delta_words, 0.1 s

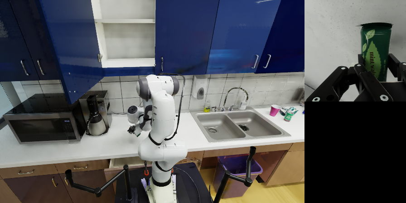R -154 828 986, -5 91 42, -68 27 -68, 42. Camera 1120, 0 47 88, 100 0 0

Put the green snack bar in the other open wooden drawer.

R left 30 down 1 near 52 ccw 12 tipright 4 close 40
